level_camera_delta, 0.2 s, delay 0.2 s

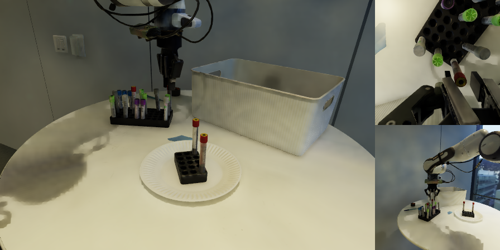R -52 236 772, -1 100 -3, -48 2 88, 30. Camera 346, 1 44 90, 100 -3 0

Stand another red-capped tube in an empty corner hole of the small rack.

R500509500503500499500
